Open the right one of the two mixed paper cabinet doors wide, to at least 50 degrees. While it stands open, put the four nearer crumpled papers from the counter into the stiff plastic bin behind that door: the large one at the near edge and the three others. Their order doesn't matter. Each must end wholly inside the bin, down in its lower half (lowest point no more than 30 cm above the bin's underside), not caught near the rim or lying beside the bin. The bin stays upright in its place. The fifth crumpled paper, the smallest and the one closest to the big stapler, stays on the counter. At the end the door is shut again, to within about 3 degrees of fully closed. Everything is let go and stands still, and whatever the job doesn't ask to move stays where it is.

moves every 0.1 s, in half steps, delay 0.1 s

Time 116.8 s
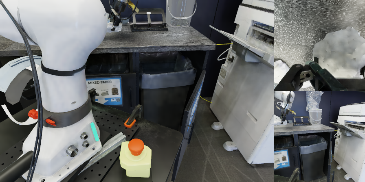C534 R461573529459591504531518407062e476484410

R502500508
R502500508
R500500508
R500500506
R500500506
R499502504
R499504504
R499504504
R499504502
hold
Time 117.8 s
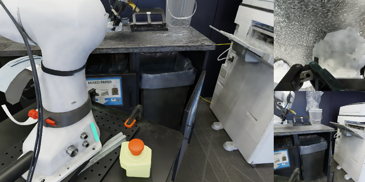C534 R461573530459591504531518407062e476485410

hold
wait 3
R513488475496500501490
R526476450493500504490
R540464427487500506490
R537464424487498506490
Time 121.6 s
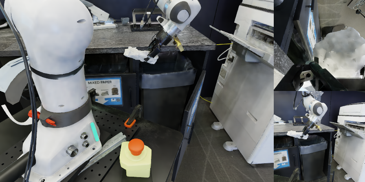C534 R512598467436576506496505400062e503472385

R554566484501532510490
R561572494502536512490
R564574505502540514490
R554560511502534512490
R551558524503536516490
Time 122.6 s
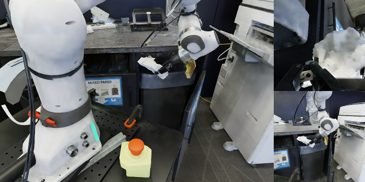C534 R530619473434564540452505412062e517491385

R532532584500552527490
R527526588501550529490
R521522590501550529490
R517520591501550529490
R513518590501550531490
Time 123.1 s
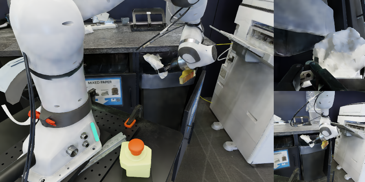C534 R535624491441551563425496434062e521505386

R509516589502550533490
R504516589500548534490
R502514587500548534490
R502512560499534525490
R498510555499530523490
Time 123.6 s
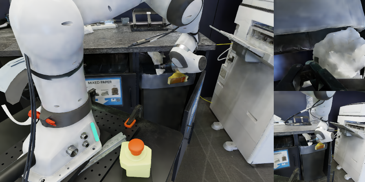C534 R535626506452540579412484455062e521514387

R499508551499530523490
R497508551498530521490
R497506537497520518490
R495508531498516515490
R496508528498516513490
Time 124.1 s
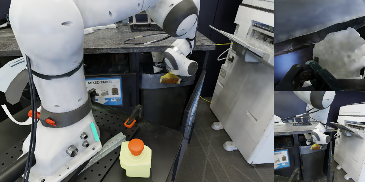C534 R534627515462532586409473470061e520520389

R496508526497516511490
R491508526497514511490
R491506519496510507490
R491506519496510507490
R491506519496510507490
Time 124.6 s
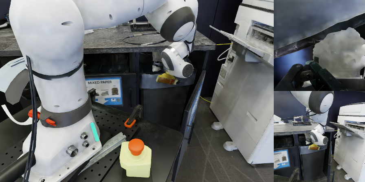C534 R534628519467530589408468476061e520523390

R491506517496508507490
R491508513497506505490
R493508511497504503490
R494506508496504501527
R495504506496502501527
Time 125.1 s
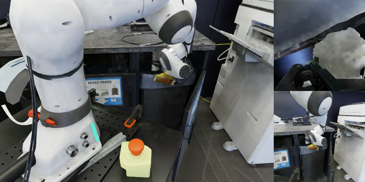C534 R533628522469528591409465480061e519525390

R495504504496502499527
R494504502496500499519
R492504502496500499509
R492502502
R494500502
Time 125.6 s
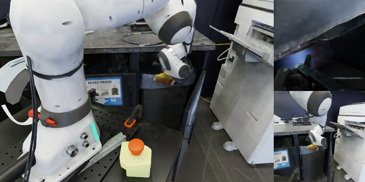C534 R533629522470529591408465481088e519525390

hold
hold
hold
hold
hold
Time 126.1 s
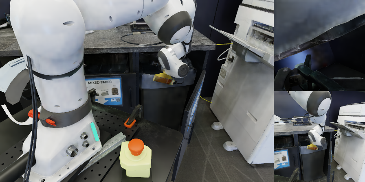C534 R532629522470530591408465481088e519525391

hold
hold
hold
hold
hold
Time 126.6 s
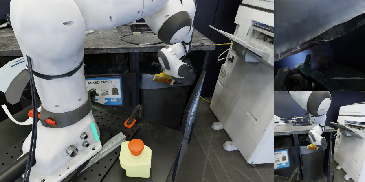C534 R533629523470530591408464482088e519525391

hold
R499502496
R497502497
R497502497
R497502497
R497502497
R497500497
R497500497
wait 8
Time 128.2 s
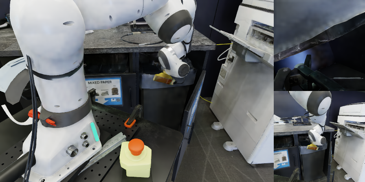C534 R533629522470530590408464482088e519523391

R516496476496494495500
R534492454490488488500
R548486433485482484500
R539482442488484487500
R534476439488482487500
R528478435488478487500
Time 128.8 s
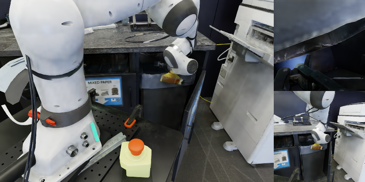C534 R542628513469540586407471479088e521518388

R530482426486474488500
R520484442491480490500
R524484440491480490500
R525484438491478490500
R533484431488476489500
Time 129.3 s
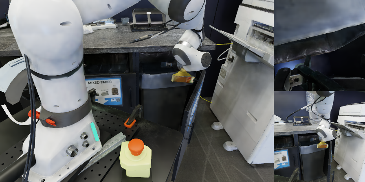C534 R550626501464550579407478471088e522509386

R523484447491480492500
R525484446492480494500
R527486444491480492500
R535488437491478490500
R525490451494482494500
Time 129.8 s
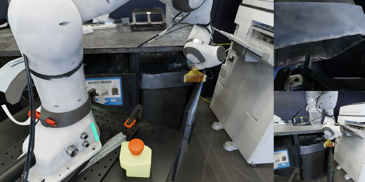C534 R560624489461558572408483464088e523504383

R526488450494482494500
R530490449494480494500
R539492442493478492500
R529492458496482495500
R536494460496482495500
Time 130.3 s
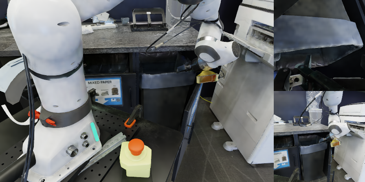C534 R569622476459564565411486457088e524502380

R541498456496480493500
R549502449495478491500
R538502465496482495500
R541506464498482494500
R543512462498482492500
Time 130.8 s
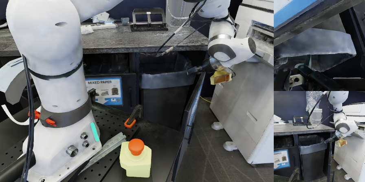C534 R578620465457569559414489451088e526502377

R550520453497480490500
R540522467498482494500
R542530466500480492500
R545540463501478491500
R551548455501476489500
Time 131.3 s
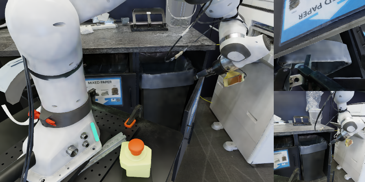C534 R587621454458574553416491446088e527504375

R541542469501480491500
R535556470501480491500
R530568470501478489500
R531580465500476487500
R523568478501480491500
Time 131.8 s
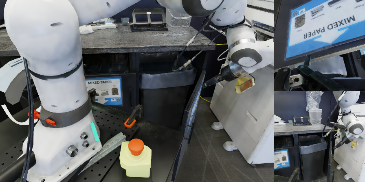C534 R595628444459578547420494440088e530511373

R509580489504482493500
R496590495504482493500
R488604495503482491500
R490588501503484491500
R473564521503488491500
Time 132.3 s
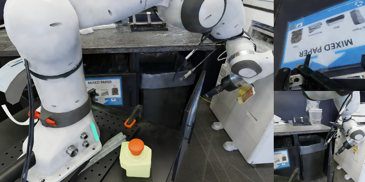C534 R595641439458580544424496435088e530519373

R455540539504492493500
R434522558504500493500
R414512566505510494500
R411504559503512497500
R406496556504516499500
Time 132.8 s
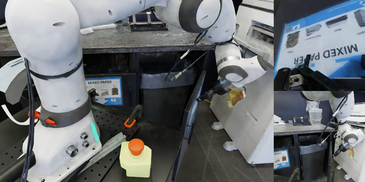C534 R588647445463581545421498439088e528517376

R398494563504518501500
R402494562504518501500
R404494567504518499500
R405494573504520499500
R415496570502518499500
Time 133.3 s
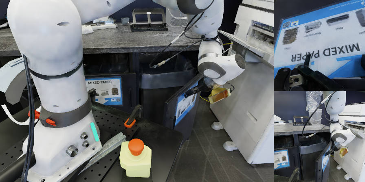C534 R575646454469581550414499450088e526508380

R419496577502520499500
R425496582502522499500e484486522
R432498579502522499500e485494519
R437498586502522501500
R441498594502524501500
